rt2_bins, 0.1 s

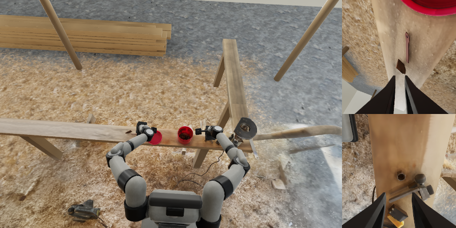R 528 -238 76, 3 4 -100, 100 3 3, 34. L 541 276 89, 28 42 -86, -95 -1 -31, 12. Camera -98 23 1357, 53 2 -85, 6 -100 2

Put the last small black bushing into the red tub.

0 130 127 118 130 129 128 155 128 128 128 128 128 128 219
